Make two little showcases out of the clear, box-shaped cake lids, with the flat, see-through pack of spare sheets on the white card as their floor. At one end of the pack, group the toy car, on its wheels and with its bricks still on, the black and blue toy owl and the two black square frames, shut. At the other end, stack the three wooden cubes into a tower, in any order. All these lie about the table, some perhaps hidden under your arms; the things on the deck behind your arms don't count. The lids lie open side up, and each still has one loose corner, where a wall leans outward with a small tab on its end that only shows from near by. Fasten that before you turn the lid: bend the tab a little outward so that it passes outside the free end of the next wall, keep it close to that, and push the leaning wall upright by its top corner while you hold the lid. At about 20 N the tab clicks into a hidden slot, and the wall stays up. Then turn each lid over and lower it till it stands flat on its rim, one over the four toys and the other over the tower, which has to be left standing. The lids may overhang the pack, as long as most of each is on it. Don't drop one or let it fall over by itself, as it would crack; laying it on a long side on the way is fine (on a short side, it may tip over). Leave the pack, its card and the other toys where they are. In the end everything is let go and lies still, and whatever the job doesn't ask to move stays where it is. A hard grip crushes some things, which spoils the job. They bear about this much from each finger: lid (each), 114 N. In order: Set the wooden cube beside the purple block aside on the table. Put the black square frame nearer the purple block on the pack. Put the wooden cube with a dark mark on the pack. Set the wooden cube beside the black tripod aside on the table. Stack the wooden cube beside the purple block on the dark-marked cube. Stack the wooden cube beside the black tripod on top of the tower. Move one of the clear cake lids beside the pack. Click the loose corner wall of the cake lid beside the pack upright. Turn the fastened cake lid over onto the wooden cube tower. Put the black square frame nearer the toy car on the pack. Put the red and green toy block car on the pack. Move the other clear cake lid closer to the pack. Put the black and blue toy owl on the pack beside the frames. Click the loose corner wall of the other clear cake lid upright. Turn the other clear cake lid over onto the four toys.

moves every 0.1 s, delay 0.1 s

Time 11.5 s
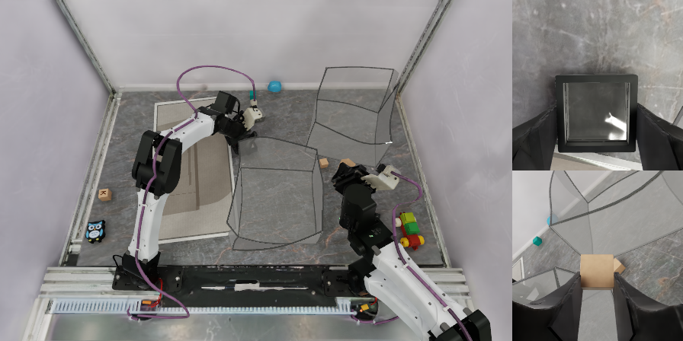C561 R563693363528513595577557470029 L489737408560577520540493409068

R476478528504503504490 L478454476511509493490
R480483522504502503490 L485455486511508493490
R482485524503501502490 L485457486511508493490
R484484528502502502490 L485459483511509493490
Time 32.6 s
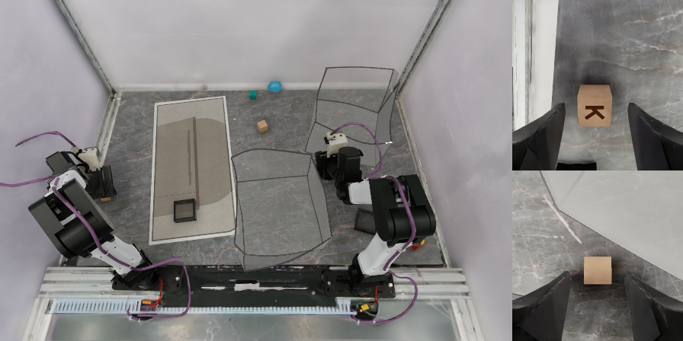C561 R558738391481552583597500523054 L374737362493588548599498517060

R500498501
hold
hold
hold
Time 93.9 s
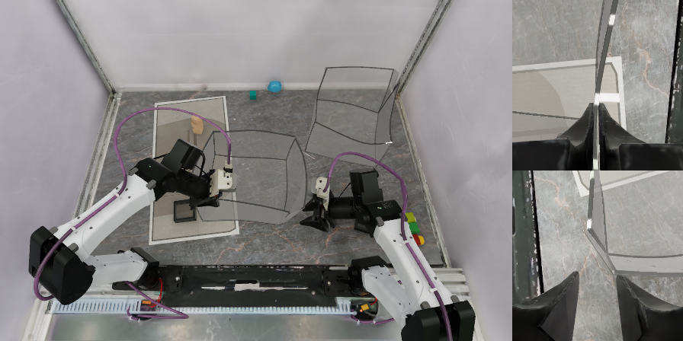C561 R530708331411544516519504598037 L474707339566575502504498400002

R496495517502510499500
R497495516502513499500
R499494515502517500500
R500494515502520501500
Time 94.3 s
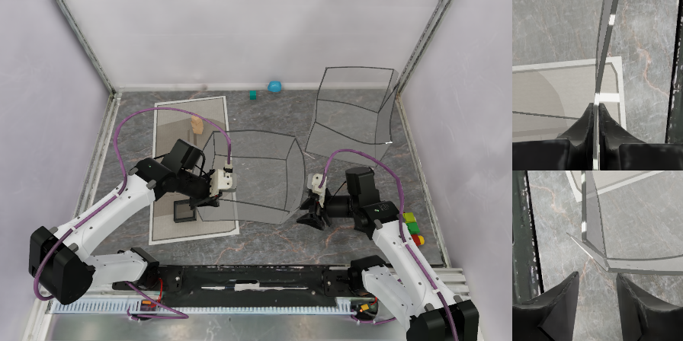C561 R528708332412544520525506597037 L474707339566575502504498400002

R501493516502522502500
R501492519501524502500
R500491520500525502500
R501491520500525502500
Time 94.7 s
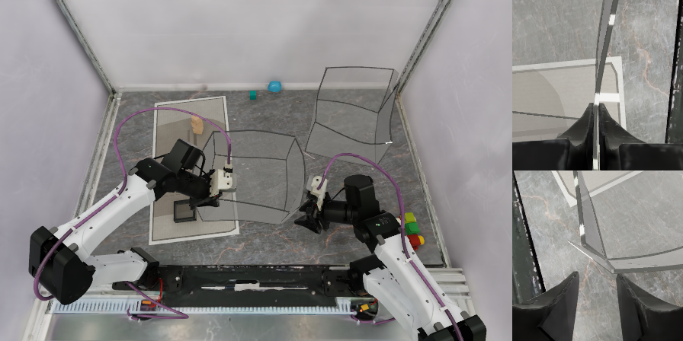C561 R527708332415544530537508593037 L474707339566575502504498400002

R502490521501526503500
R503490522501527504500
R502489522502527504500
R502488523502527504500
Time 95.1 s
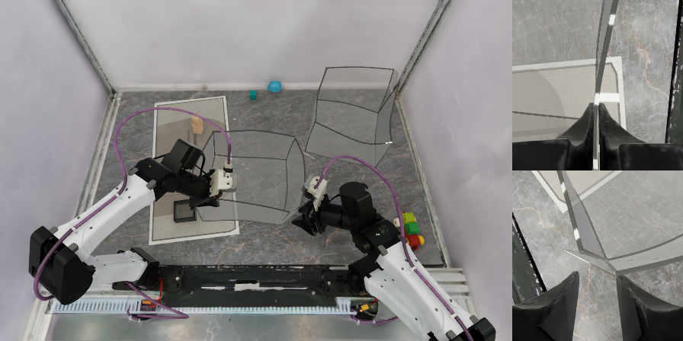C561 R526708332421545541551511586037 L474707339566575502504498400002

R503486523503527505500
R504485524503528506500
R504484524503529506500
R504484523504524506500
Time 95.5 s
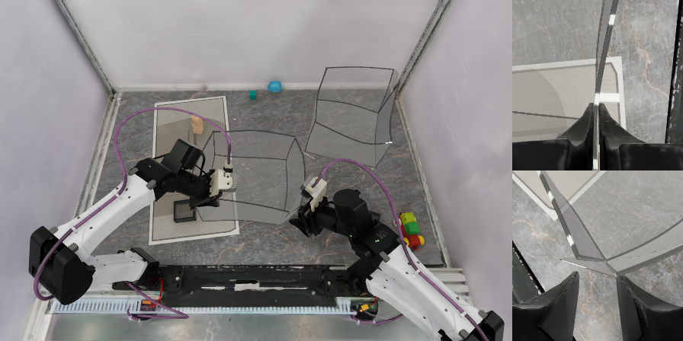C561 R525709332429547552565514575037 L474707339566575502504498400002

R505483522505519506500
R505482522506515506500
R504482520507512506500
R503482518507511505500
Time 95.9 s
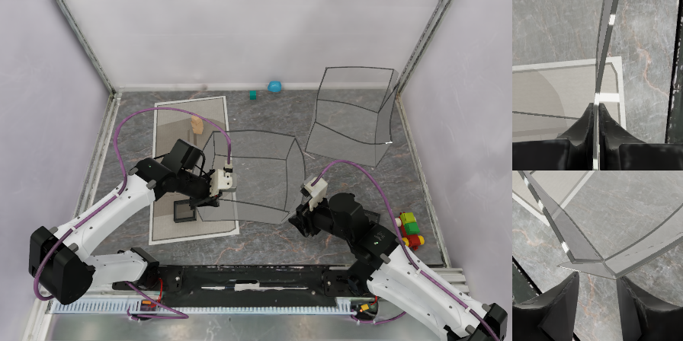C561 R525709333433548557570515570037 L474707339566575502504498400002

R502481517507510506500
R501484516507508505500
R500486512506505504500
R500489508505503503500
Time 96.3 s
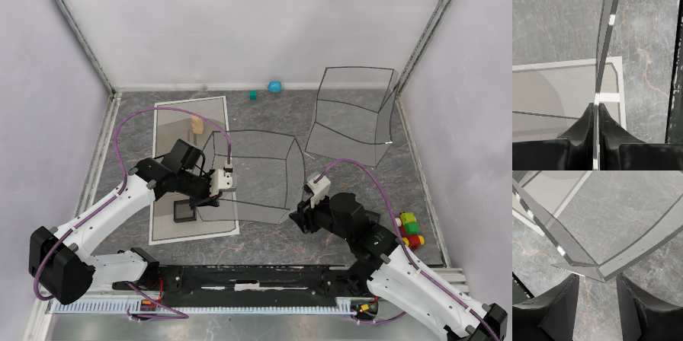C561 R526707336436545562574515566037 L474707339566575502505498400002

R500493505503502501500
R500497502
hold
hold
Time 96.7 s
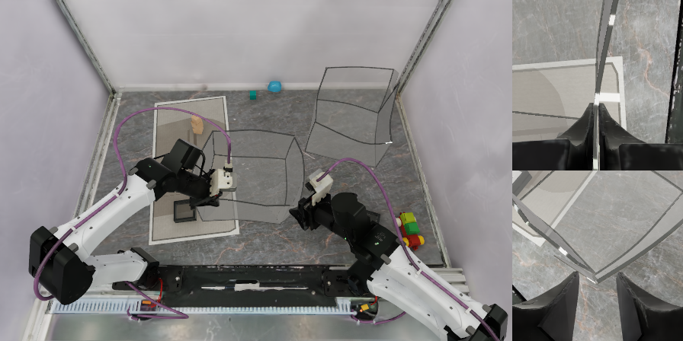C561 R526705338437541566576514564037 L474707339566575502505498400002

hold
hold
R497499499500500499500
R496499500501502499500
R494498501502503498500
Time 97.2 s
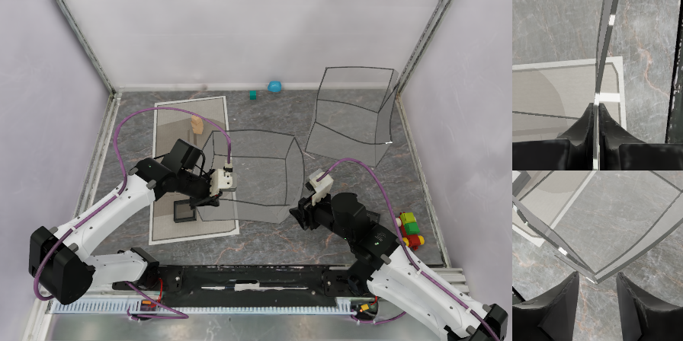C561 R526704338437541566576513564037 L474707339566575502505498400002

R493498502502504498500
R494498503501504498500
R495498503501505498500
R496498502500503499500
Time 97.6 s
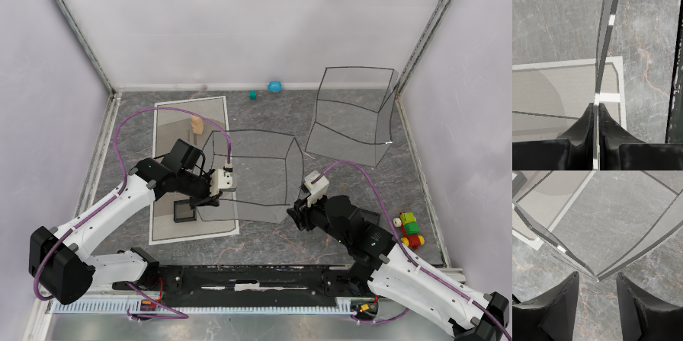C561 R524704338440541569578509562037 L474707339566575502505498400002

R496498502
R494497501499500502500 L503499498499501499498
R490495499499498503500 L506499497499502497498
R488494498499496504500 L509498497499503496498
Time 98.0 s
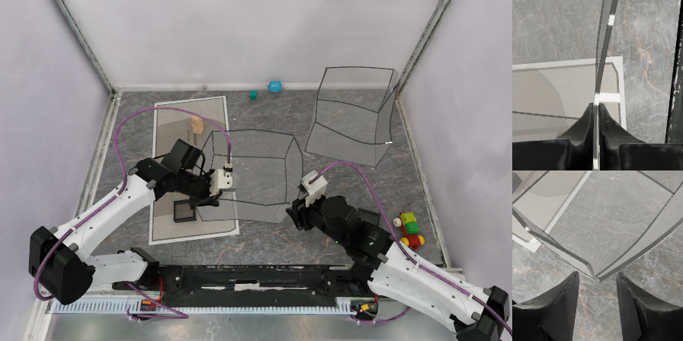C561 R524704338442541571580508560037 L474707339566575502505498400002

R485493496499495505500 L512498496499504495498
R483492495499494506500 L514497495499505494498
R481491494499493507500 L517496494498506492498
R479490493499491508500 L520496494498507491498
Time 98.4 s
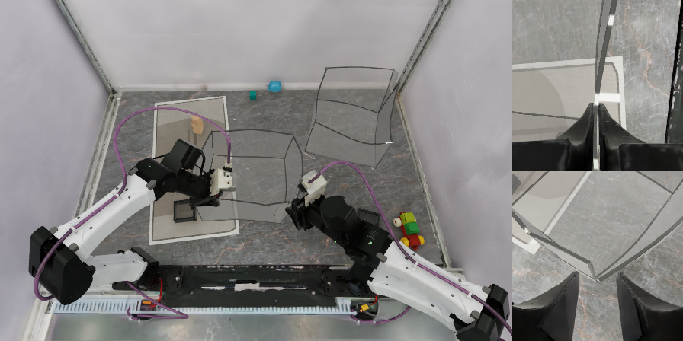C561 R524704339443541571580508559037 L474707339566575502506498400002

R476489492499490509500 L523495493498508490498
R474488491499489510500 L525494492498510489498
R472487489499488510500 L528493491498511487498
R470485488499487511500 L531493490498512486498
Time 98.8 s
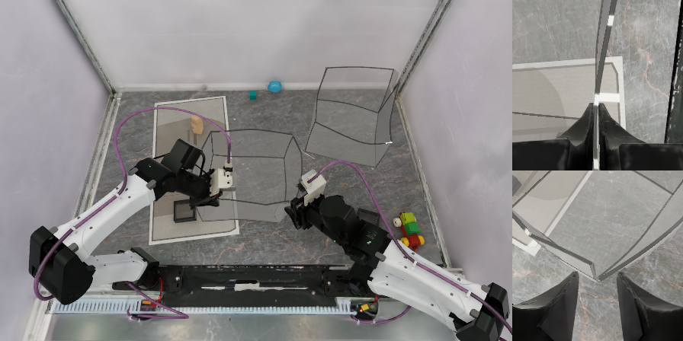C561 R523704339443540571580508559038 L474707339566575502506498400002

R467484486499485512500 L533492489497513485498
R465483485498484513500 L536491488497514484498
R463482484498483514500 L538490487497515482498
R464482483498483514500 L539489486497515482498
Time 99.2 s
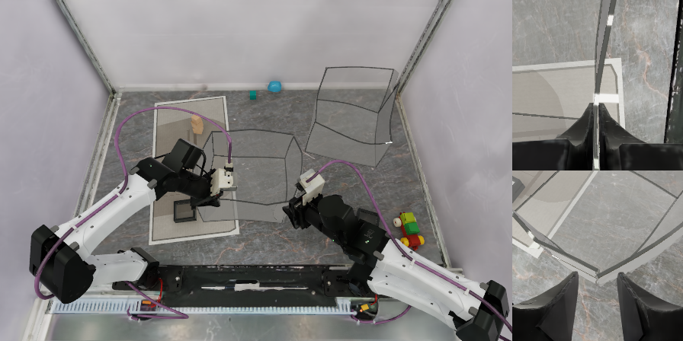C561 R522704339442540571579509560038 L474707339566575501505497400002

R462481481498482515500 L541488485497516481498
R462480481498482515500 L541488485497516481498
R462481481498482515500 L541487485498516480498
R462481481498482515500 L541487485498516480498
R462480481498481515500 L541487485498516480498
R472485485498486511500 L531491489498512485498
R482489489499490508500 L521493493499508490498
R492493491499494504500 L512496496500505494498
R500497494499497501500 L503498498500502498498
R505498494499499500500 L500499499500501499498
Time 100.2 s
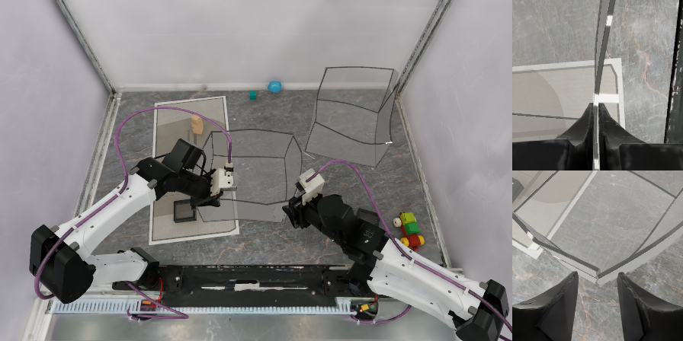C561 R522704339442540571580509560038 L474707339566575501505497400002

R509499493498500498500 L497500500501500501498
R512497489 L497500499
R514496485498500498500 L498500499
R514497485498500497500 L498500499
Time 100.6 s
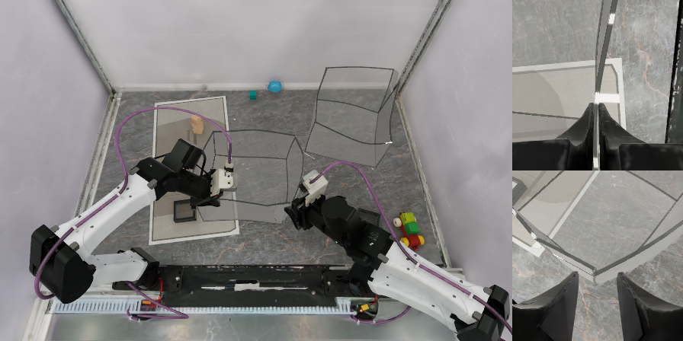C561 R524702338441538571579509560038 L474707339566575501504498400002

R513499485497500497500 L497500499
R513502487496500496500 L497500499
R512505488496500495500 L497500499
R511505489496500495500 L498500499
